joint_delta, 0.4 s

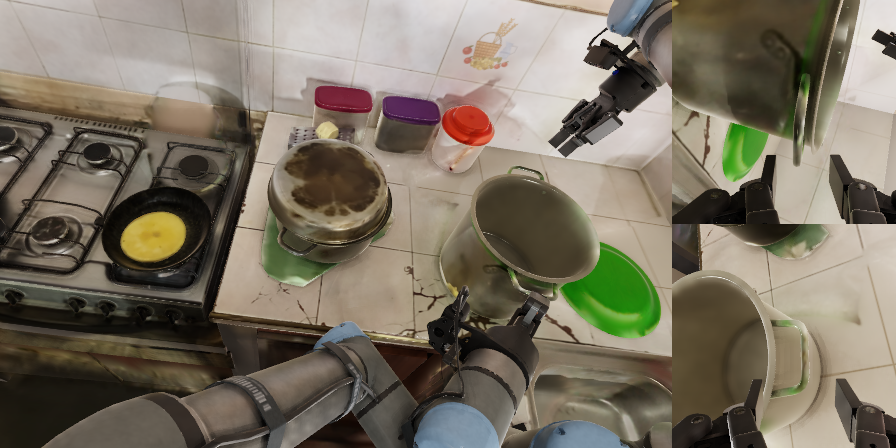R joints -116 -114 -71 -109 116 -89, 495 -649 257, -14 55 -82, 80 -43 -42, 51. L joints -159 -131 -95 27 98 -105, 212 -428 215, 47 -82 -32, 33 -17 93, 37. Camera 80 3 751, 52 -26 -81, -27 -95 13

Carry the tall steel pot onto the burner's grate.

R514518443542504510519 L505490525485496502510
